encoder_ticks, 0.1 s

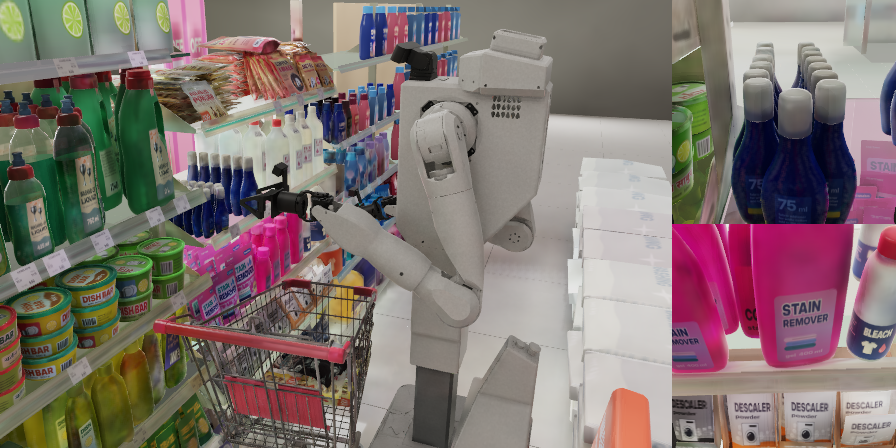R joints 31 -3 -3 126 -4 -27 1, 445 -234 -436, 93 2 -37, 2 -100 -3, 89. L joints -19 8 16 -139 15 31 5, 480 327 -188, 100 2 1, 2 -100 0, 89. Camera -331 1674 301, 36 -87 -34, -92 -38 0
2399,2019,2020,3483,1999,1740,2060,89,1837,2142,2230,467,2213,2403,2101,89

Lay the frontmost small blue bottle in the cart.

2399,2019,2020,3483,1999,1740,2060,89,1857,2147,2223,481,2214,2424,2097,89
